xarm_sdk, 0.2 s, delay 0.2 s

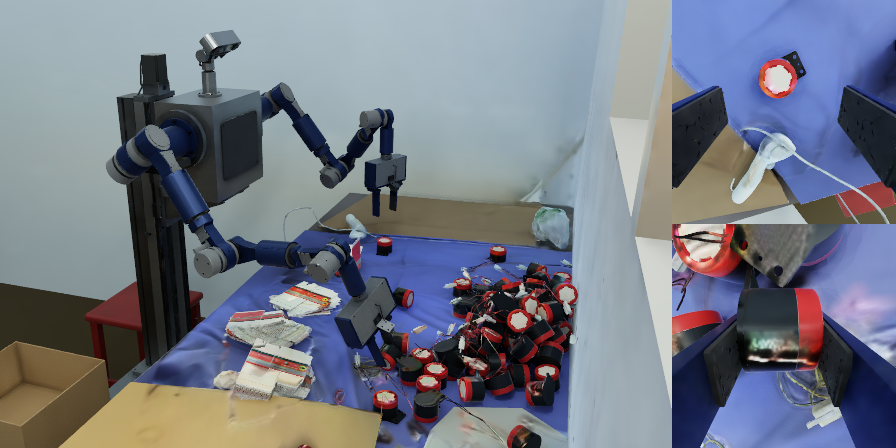R 622 -341 39, 30 23 -92, -27 -91 -32, 41. L 418 351 152, 0 0 -100, -43 -90 0, 74. Camera 982 -1680 868, -32 88 -34, 94 34 0
right.set_servo_cartesian([622.3, -340.5, 38.9, -160.9, -12.0, -21.0])
right.set_gripper_position(403)
left.set_servo_cartesian([418.4, 351.0, 152.3, 179.8, 0.1, -25.4])
left.set_gripper_position(736)

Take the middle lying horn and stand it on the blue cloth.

right.set_servo_cartesian([605.4, -328.1, 90.1, -161.8, -13.5, -19.5])
right.set_gripper_position(352)
left.set_servo_cartesian([421.8, 310.9, 167.7, 178.8, -1.5, -18.0])
left.set_gripper_position(731)
